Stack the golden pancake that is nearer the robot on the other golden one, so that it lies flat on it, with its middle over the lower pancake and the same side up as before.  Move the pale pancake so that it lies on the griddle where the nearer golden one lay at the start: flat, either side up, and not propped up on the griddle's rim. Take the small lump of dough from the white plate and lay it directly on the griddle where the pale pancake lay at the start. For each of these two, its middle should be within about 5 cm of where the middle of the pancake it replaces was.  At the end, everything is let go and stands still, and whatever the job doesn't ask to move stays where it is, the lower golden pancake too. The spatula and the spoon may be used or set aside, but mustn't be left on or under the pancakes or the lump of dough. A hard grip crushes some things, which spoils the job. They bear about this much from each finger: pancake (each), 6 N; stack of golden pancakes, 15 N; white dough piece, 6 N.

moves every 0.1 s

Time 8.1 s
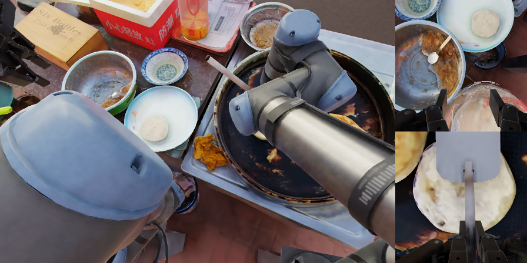C566 R539665344500600504456504410012 L396612342526596506524500403051

R511516493494500489490
R511515495495500489490
R512514494496500489490
R512515495496500490490
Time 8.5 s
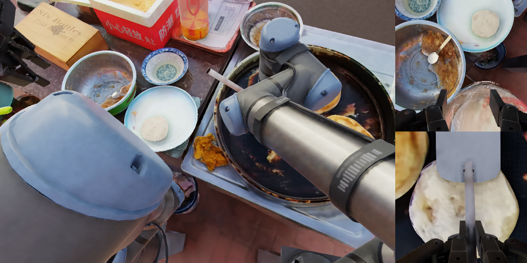C566 R543671342514599498457504410012 L396612342526596506524500403051

R512512494492501485490
R512509495489501480490
R513506495484501471490
R514507494482501467490
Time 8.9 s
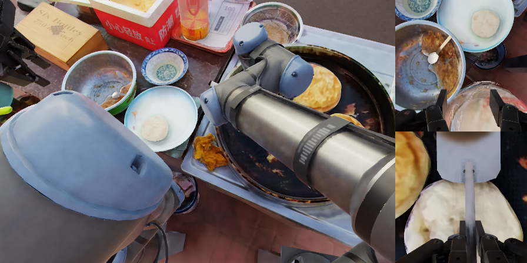C566 R548674340540590483457502410012 L396612342526596506524500403051

R514507494480501464490
R514506493481501464490
R514505494483500469490
R513505494485500473490
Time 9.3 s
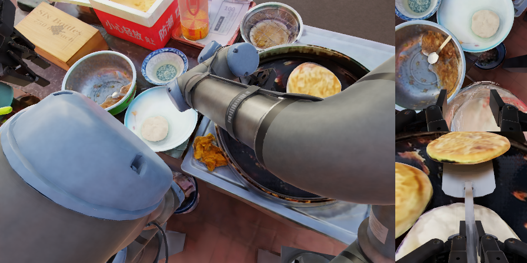C566 R553676337572559465456500410012 L396612342526596506524500403051

R515503493491500485490
R516501493496500494490
R518499492
R518499492
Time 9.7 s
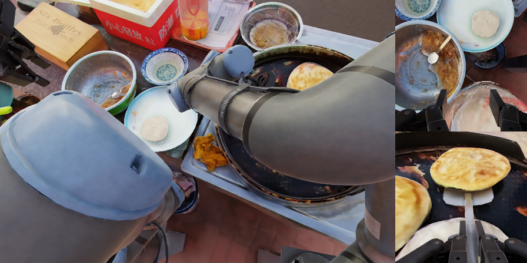C566 R559677335577550461456499410012 L396612342526596506524500403051

R521499490
R524499489
R526498488
R527498487
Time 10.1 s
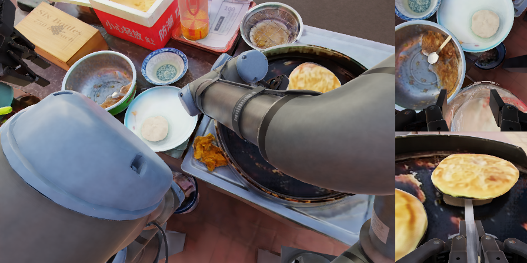C566 R567677331577550461456499410012 L396612342526596506524500403051

R516495493
R504493500
R492484506
R489478506
